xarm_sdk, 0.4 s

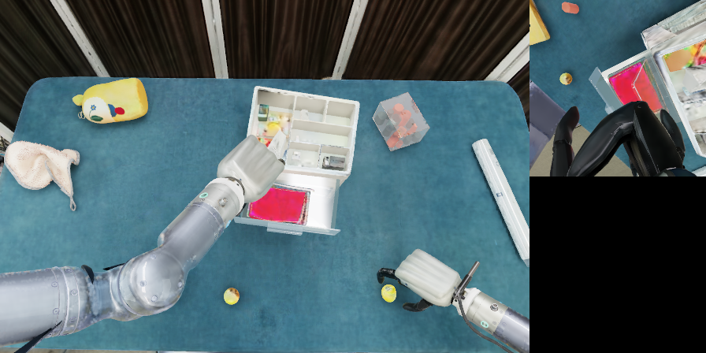R 292 -297 54, -46 49 -74, 74 68 0, 58, tips -30 90 120, -43 137 134, -38 81 81, -50 80 67, -57 81 48. L 454 6 249, -15 -11 -98, 80 -59 -5, 95, tips 21 73 137, 31 154 143, 32 78 86, 43 79 71, 57 78 60. Camera 244 -17 863, 36 0 -93, 2 -100 0
right.set_servo_cartesian([292.4, -296.9, 53.6, -179.7, -42.3, 132.4])
right.set_gripper_position(505)
right.move_thumb(-30.1, 90.3, 120.2)
right.move_index(-43.3, 137.4, 134.5)
right.move_middle(-37.9, 80.7, 81.1)
right.move_ring(-49.8, 80.3, 67.5)
right.move_little(-57.1, 81.3, 48.4)
left.set_servo_cartesian([453.6, 6.0, 248.6, -176.9, 10.0, 54.2])
left.set_gripper_position(850)
left.move_thumb(20.9, 73.0, 137.2)
left.move_index(31.1, 153.7, 142.8)
left.move_middle(31.9, 77.7, 86.1)
left.move_ring(43.4, 79.3, 70.9)
left.move_little(57.4, 77.9, 60.0)

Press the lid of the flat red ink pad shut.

right.set_gripper_position(472)
left.set_servo_cartesian([456.2, -7.6, 247.5, -174.7, 9.7, 53.6])
